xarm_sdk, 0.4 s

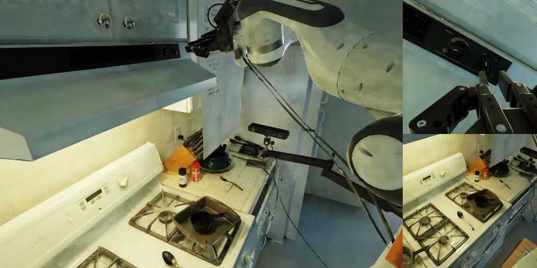R 593 -352 742, 99 0 -17, 9 -87 49, 22. Camera 175 351 763, 43 -81 -39, -88 -47 0
arm.set_servo_cartesian([592.6, -351.5, 741.7, 109.4, -58.9, 73.5])
arm.set_gripper_position(213)

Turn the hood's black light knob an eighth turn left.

arm.set_servo_cartesian([614.6, -351.1, 736.2, 109.5, -58.9, 73.4])
arm.set_gripper_position(211)
